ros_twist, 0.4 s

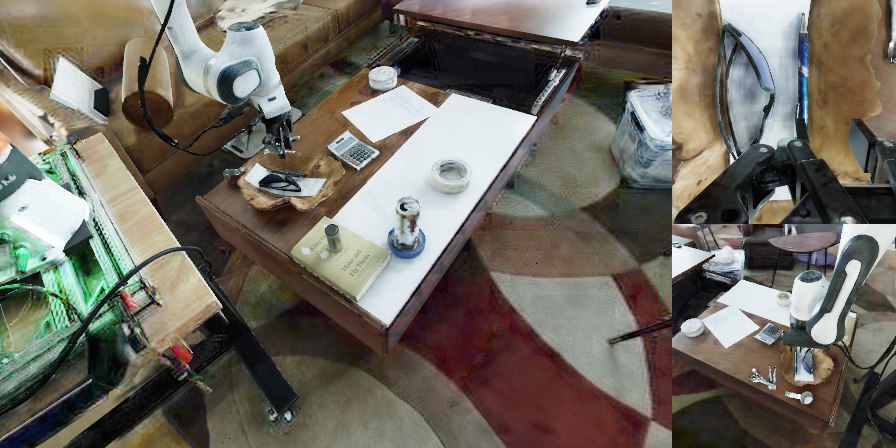R 509 130 110, 2 1 -100, 86 51 2, 36. Camera 190 -613 746, 31 53 -79, 77 -63 -12

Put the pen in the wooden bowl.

twist: {linear: {x: 0.000, y: 0.002, z: 0.115}, angular: {x: 0.01, y: 0.00, z: -0.01}}
gripper: {position: 0.088}
